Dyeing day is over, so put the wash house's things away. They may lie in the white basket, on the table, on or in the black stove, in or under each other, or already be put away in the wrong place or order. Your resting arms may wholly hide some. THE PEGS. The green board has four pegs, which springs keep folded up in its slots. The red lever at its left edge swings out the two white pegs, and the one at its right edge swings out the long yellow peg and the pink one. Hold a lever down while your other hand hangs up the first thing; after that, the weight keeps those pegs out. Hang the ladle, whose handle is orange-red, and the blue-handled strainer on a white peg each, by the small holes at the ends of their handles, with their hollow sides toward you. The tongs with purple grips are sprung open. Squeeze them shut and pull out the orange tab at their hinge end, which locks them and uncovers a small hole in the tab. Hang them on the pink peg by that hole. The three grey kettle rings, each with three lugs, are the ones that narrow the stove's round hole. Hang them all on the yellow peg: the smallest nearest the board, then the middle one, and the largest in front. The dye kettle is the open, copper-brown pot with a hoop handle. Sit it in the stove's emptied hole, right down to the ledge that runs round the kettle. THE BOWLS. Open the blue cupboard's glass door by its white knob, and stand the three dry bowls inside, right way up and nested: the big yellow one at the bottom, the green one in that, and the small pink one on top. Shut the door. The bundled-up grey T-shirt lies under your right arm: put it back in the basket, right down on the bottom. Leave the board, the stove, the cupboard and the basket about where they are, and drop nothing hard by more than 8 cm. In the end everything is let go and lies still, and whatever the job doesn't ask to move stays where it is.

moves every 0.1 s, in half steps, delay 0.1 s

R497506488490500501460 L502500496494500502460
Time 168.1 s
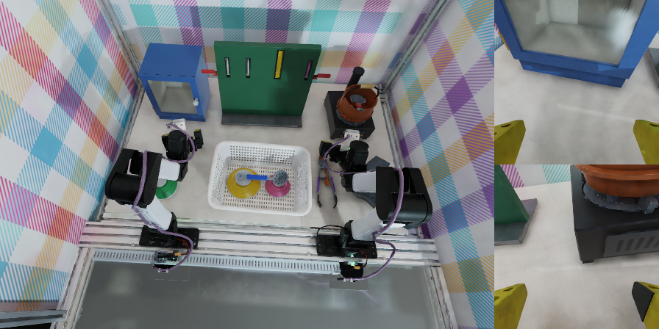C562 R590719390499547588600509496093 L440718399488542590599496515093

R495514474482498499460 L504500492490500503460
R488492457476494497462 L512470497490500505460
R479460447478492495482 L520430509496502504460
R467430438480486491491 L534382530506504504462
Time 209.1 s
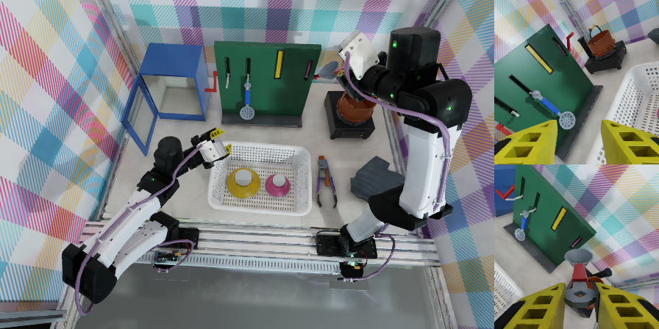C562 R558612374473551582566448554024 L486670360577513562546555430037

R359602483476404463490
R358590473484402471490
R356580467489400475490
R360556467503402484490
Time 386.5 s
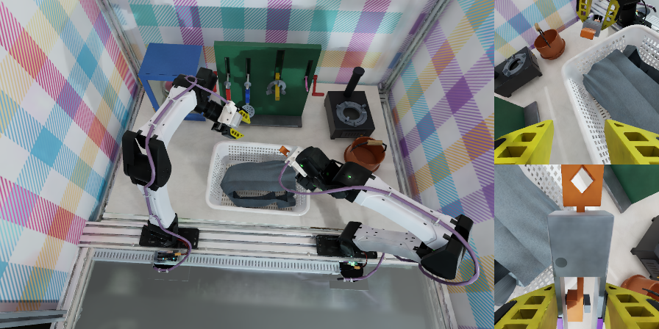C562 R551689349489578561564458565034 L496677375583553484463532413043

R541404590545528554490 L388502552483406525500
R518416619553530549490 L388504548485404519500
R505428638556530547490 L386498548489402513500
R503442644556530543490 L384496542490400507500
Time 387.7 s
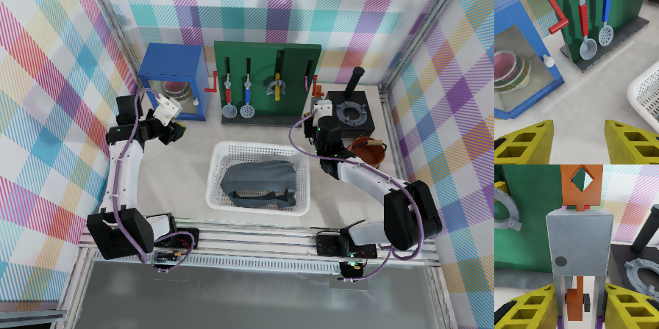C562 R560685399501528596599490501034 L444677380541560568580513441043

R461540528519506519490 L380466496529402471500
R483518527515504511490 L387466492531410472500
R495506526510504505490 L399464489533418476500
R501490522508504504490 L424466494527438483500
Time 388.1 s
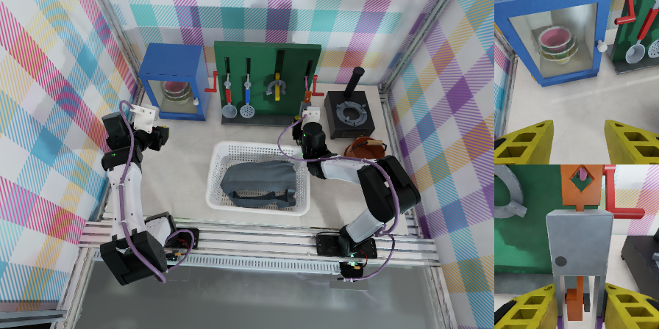C562 R554697404501525597600496500034 L427678376513551585599503483043

R501482522510502503490 L444470497523454489500
R499474518510502503490 L462470504520468495500
R501474516510502501490 L472472507518476497500
R501476514508502502490 L478470509518480499500
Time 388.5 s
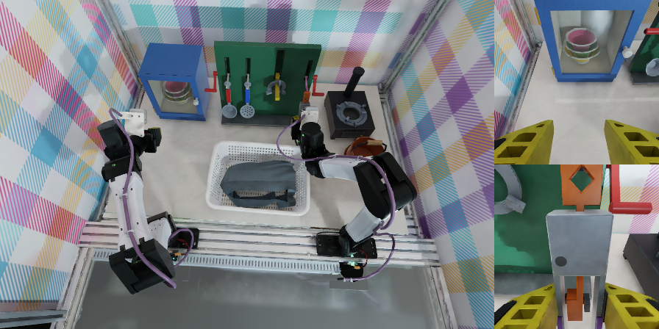C562 R553697405501525597600497500034 L423678375505549587600499495043

R503478514508502502490 L478470509518480501500
R503478512508502502490 L480472509516482501500
R503480512508502502490 L480470509516482501500
R503482510508502502490 L484470509514486501500
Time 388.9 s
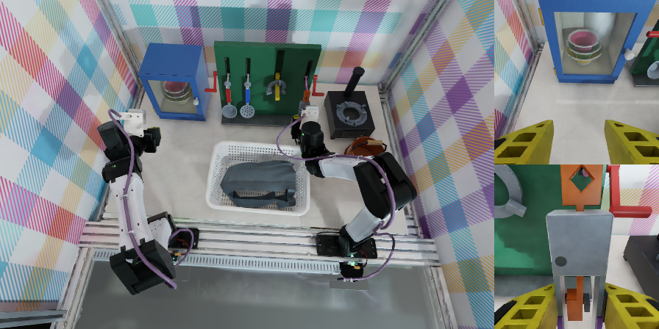C562 R553696405501524597600497499034 L422677375503547588600499498043

R502488508 L486476509512488501500
R502494504 L490484507508492502500
L496492506504496502500
L502496504
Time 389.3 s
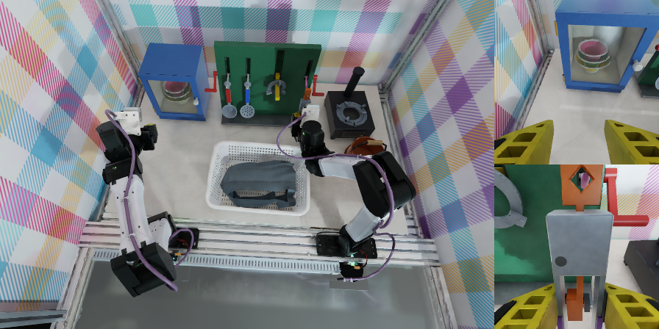C562 R553694406502521598600499499034 L420674376497543590600499504043

L504498502
hold
hold
hold
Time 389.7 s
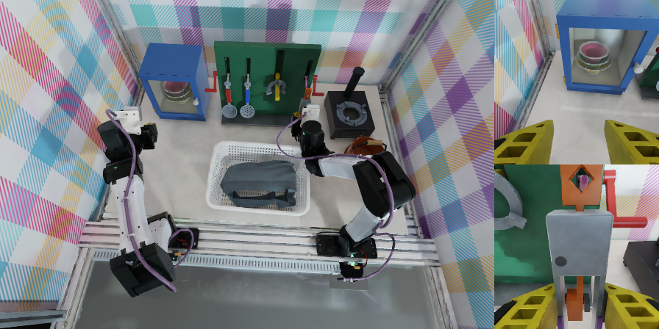C562 R553694407502521598600498498034 L420674376496542591600499505043

hold
R500504500498500498490
R500502504
R502500506
R502502508
R502504506
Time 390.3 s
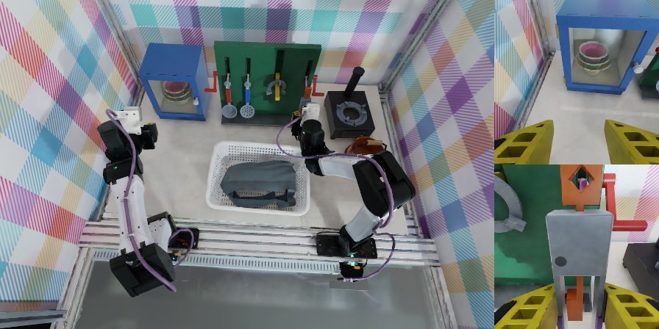C562 R554693407502520598600498498034 L420674376496542591600499505043

R500508506
R500510506
R500510508
R499512510
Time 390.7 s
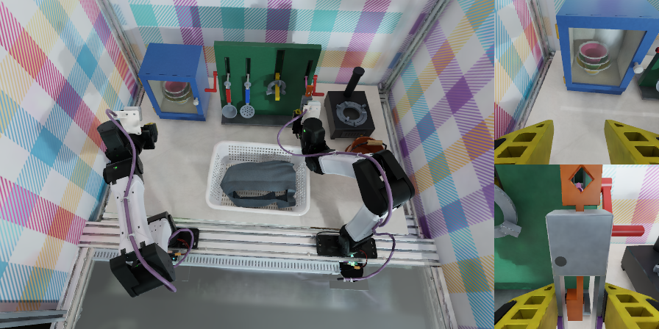C562 R554693409504520598600498497034 L420674376496542591600499505043

R497512510496496500490
R494512508496494500490
R492512504496494500490
R490506501496494500490
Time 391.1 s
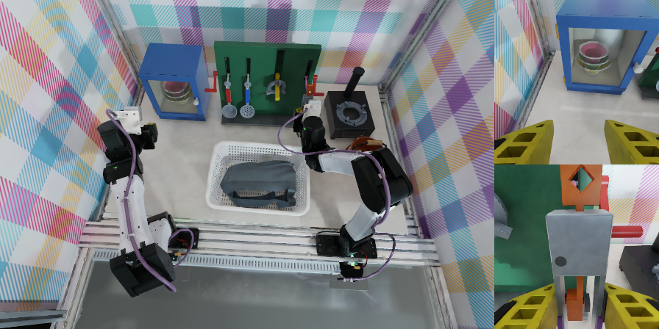C562 R556694411505520598600498495034 L420674376496542591600499505043

R488504501498494500490
R488504499496494500490
R488506499496492500490
R490508499496494500490
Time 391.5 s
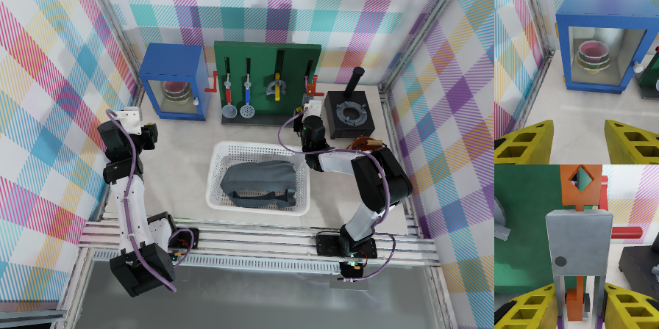C562 R556693411505520598600498495034 L420674376496543590600499505043

R492508498496494500490
R496508498
R498508498
R500506498
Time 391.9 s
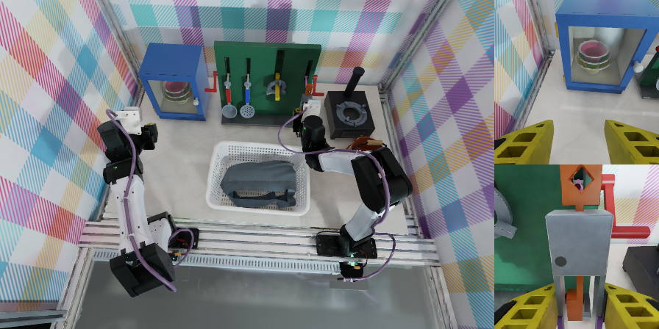C562 R554694411502521598600498498034 L420674376496543590600499505043

hold
hold
hold
hold
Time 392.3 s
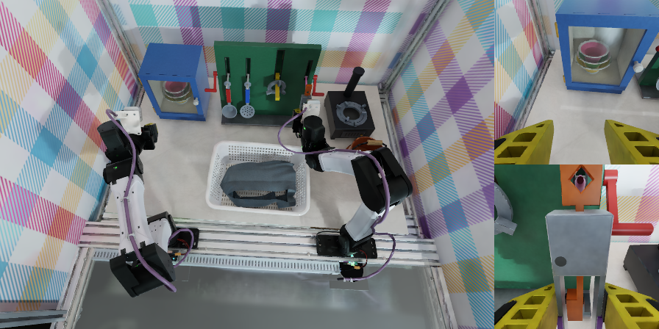C562 R554694411502522598600498498034 L420674376496543590600499504043

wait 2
R502500500
hold
R500502500
hold
R500504500
R500504502
R498506504
R498506504
R498506506
R498502504
R500498504
R500496504
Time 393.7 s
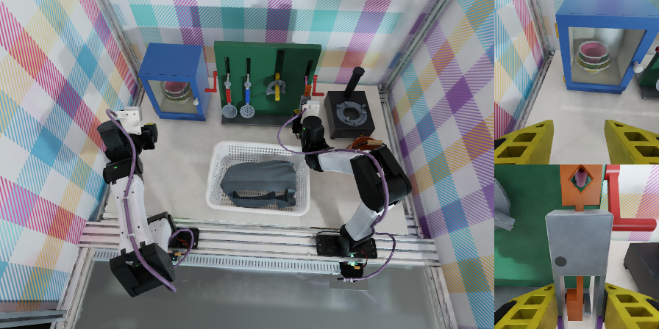C562 R554696411502523597600497498034 L420674376496542590600500504043

R500496504
R498496504
R498496504
R498494504
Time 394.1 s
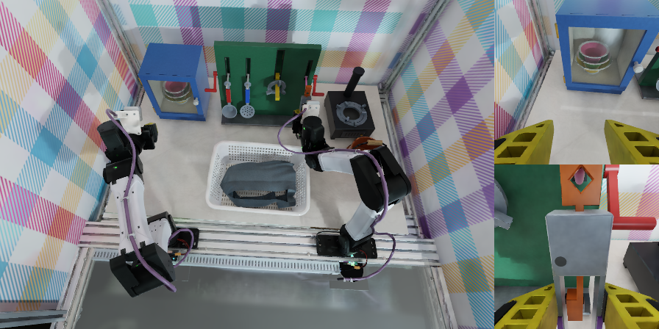C562 R555696411502523597600497498034 L420674376496542590600500504043

R498490502
R498490502
R498492502
R498494502
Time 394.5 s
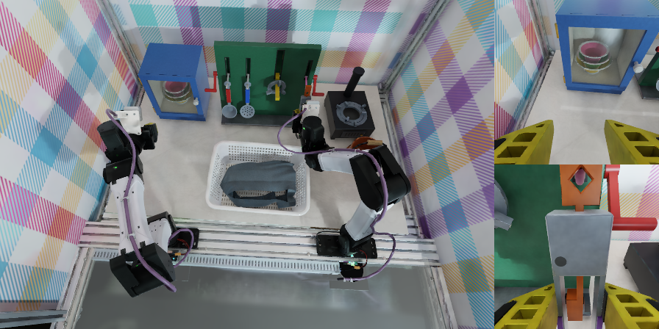C562 R554696411502522597600497498034 L420674376496542590600500504043

hold
hold
hold
hold
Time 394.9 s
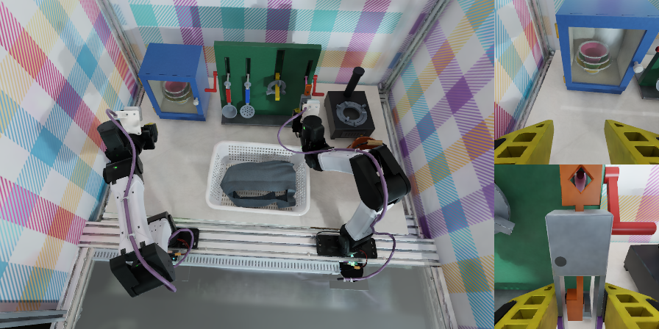C562 R554695412502521598600498498034 L420674376496542590600500504043

hold
R500504500
R500502504
R500502508
R501502510
R501502512
R503504512
R503504510
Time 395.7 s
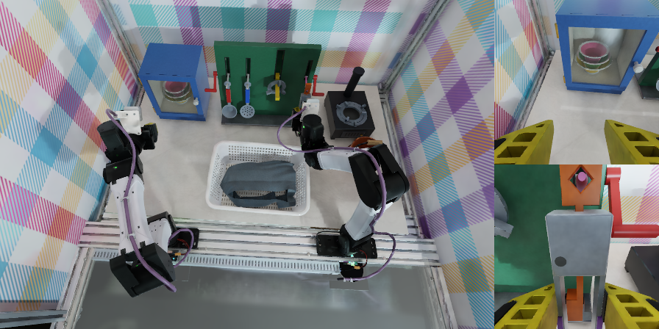C562 R554695413503521598600498498034 L420674376496542590600500504043

R502504506
R500504502
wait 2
R500504506
R501506510
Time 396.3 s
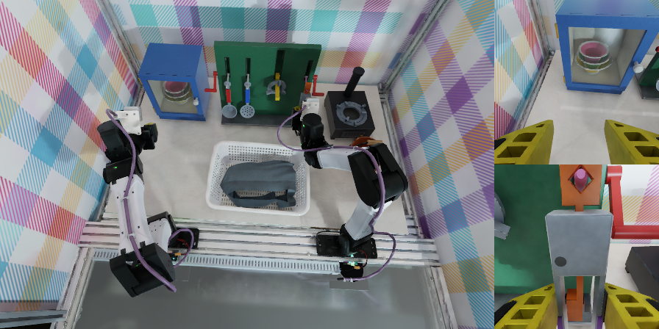C562 R554695414502521598600498498034 L420674376496542590600500504043

R501506516
R499504520502500500490
R499500522506500500490
R499496520508500500490
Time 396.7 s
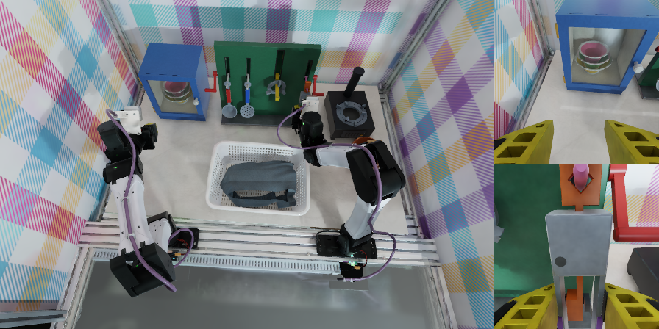C562 R554696417503521598600498498034 L420674376496542590600500504043

R499492518510500499490
R501494514510500497490
R501500510510500497490
R502504508510500497490
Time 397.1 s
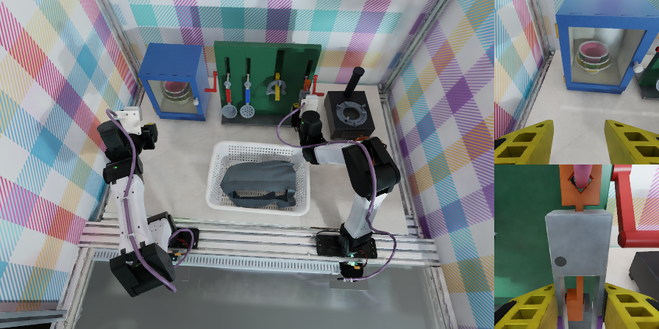C562 R554697420503518598600498497034 L420674376496542590600500504043

R500502504508500498490
hold
hold
hold
